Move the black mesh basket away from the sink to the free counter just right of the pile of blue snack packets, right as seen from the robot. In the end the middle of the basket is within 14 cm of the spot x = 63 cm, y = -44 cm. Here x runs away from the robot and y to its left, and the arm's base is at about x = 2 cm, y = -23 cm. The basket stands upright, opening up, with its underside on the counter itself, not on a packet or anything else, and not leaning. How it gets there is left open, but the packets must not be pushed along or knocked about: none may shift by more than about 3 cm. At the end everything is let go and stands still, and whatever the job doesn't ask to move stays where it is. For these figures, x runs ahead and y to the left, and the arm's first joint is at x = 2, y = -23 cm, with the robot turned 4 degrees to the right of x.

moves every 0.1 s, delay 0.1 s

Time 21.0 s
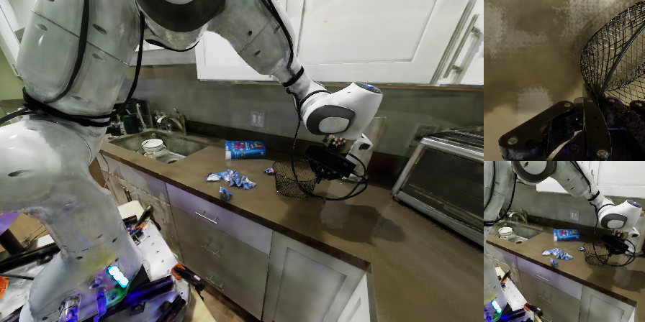C526 R573587382498596529427478565005e470471337

R500509502
R500509502
R500507502
R500504501
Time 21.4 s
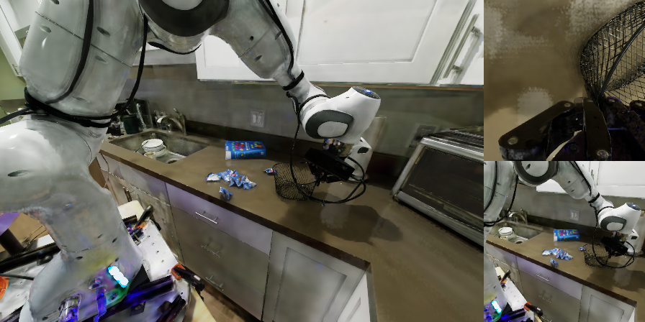C526 R573589382498596529427478565005e471472337

hold
hold
hold
R500499501500500500540
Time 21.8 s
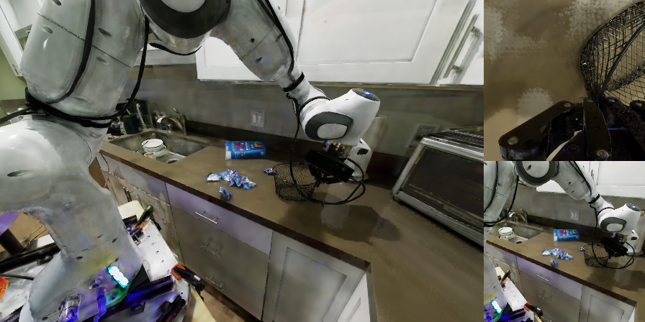C526 R573590382498596530427478565005e471472338

R500500501500500500540
R500500500500500500540
R499501500500500500536
R498502499500500500523
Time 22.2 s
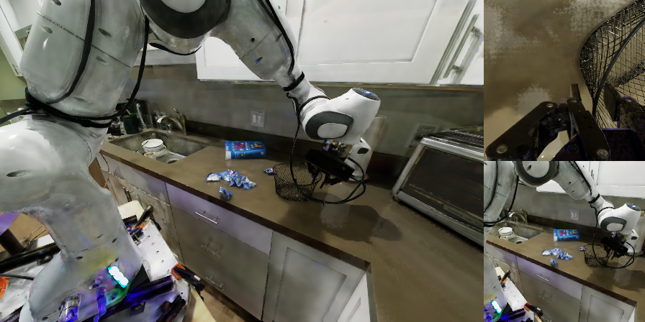C526 R574590383498595530427478565037e471472337

R498502499499500500510
R498502499
R498502499
R498502499
R498501499
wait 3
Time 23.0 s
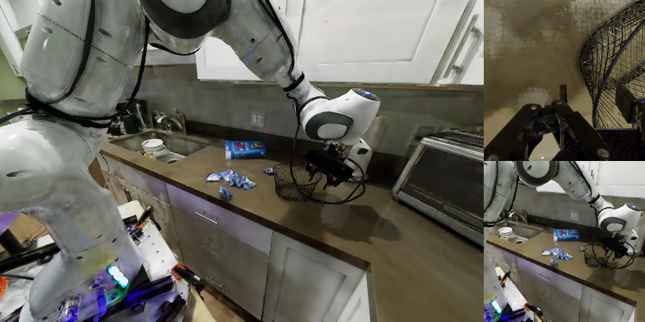C526 R573590383498595530427478565053e471472337

R500490496
R500480494
R500465489
R500451484
R498441479
R497437477
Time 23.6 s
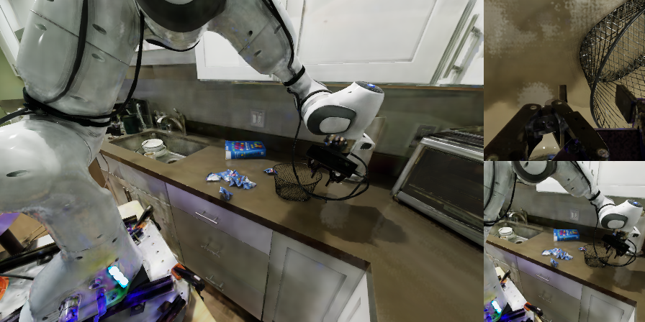C526 R575584382499595530427479565053e470470336

R496453481
R495471486
R495487490498501502500
R495496492498501502500
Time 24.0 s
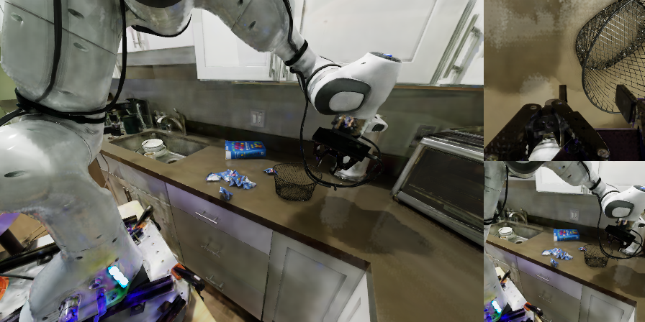C526 R575570378500595531426479564053e465465333

R495498493498501502500
R495498493498501502500
R496497493498501502500
R497496495
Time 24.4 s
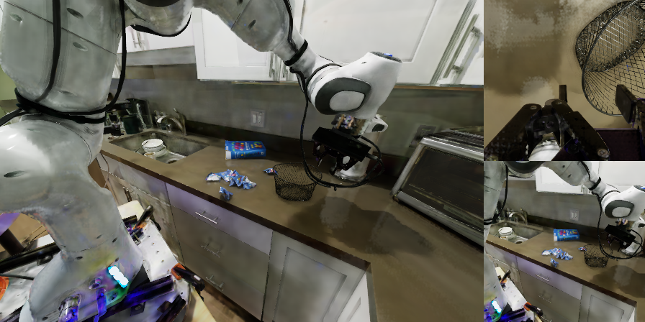C526 R574571377499595530426478564053e465465333

R498495497
R499495499
R500496500
hold
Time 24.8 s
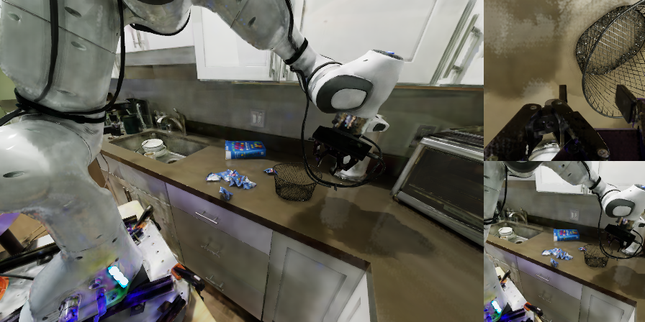C526 R574570376498595530427478565053e465465333

hold
hold
hold
hold
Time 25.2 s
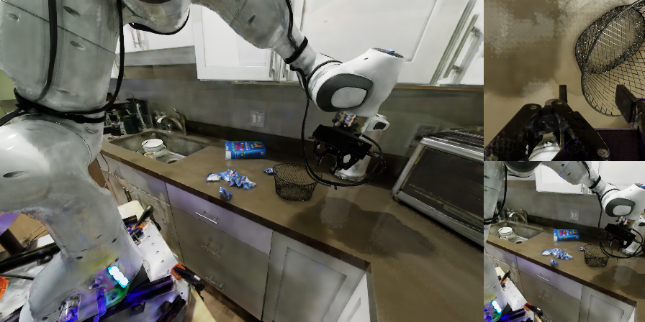C526 R574569376498595530427478565053e465464333

hold
hold
hold
hold
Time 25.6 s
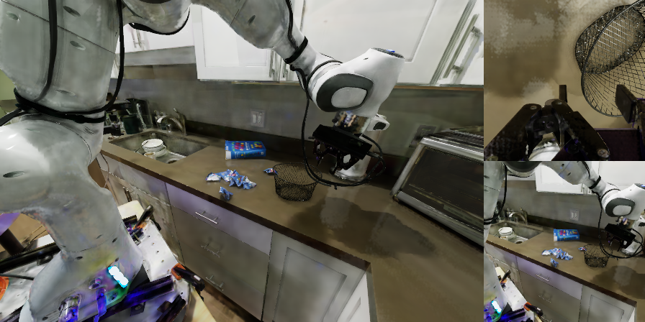C526 R574569376498595530427478565053e465464333

hold
hold
hold
hold
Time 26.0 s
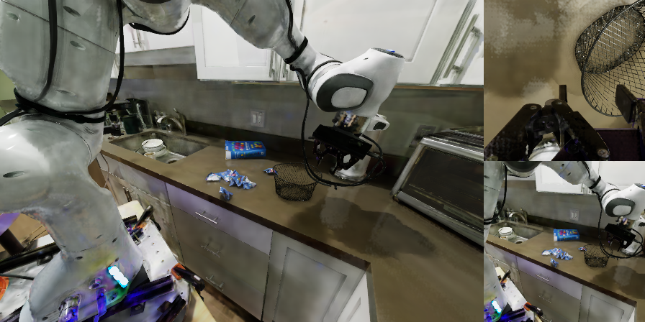C526 R574569376498595530427478565053e465464333

hold
hold
hold
hold
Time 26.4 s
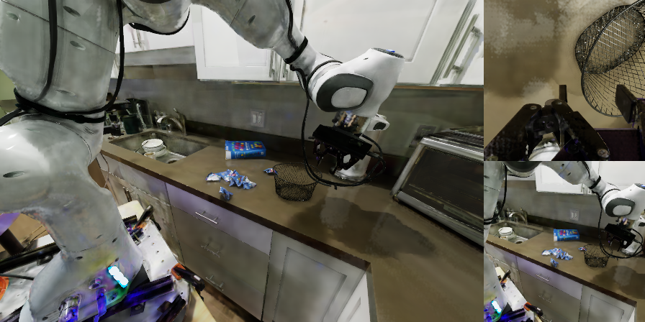C526 R574569376498595530427478565053e465464333

done
